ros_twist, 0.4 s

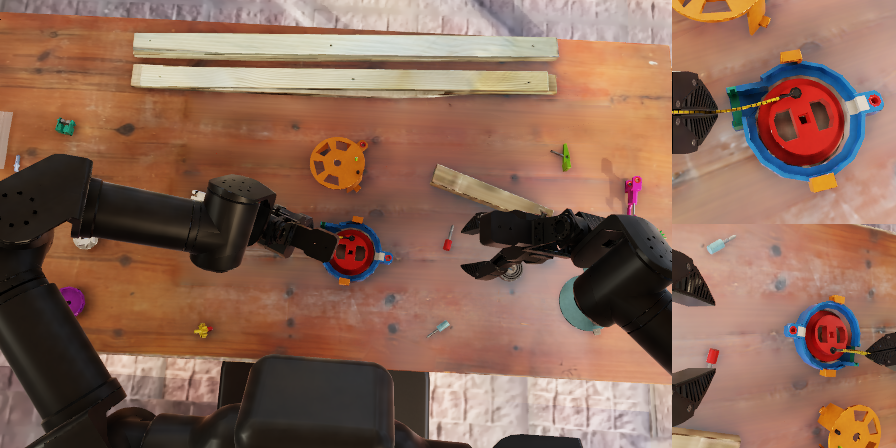R 340 -253 125, 0 42 -91, 100 0 0, 59. L 376 57 34, 25 -22 -95, -90 32 -31, 3. Camera 141 -22 1122, 22 2 -97, 7 -100 0

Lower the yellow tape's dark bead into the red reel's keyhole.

right_twist: {linear: {x: 0.000, y: 0.000, z: 0.000}, angular: {x: 0.00, y: 0.00, z: 0.00}}
right_gripper: {position: 0.060}
left_twist: {linear: {x: 0.005, y: -0.003, z: -0.005}, angular: {x: 0.06, y: 0.12, z: -0.01}}
left_gripper: {position: 0.000}
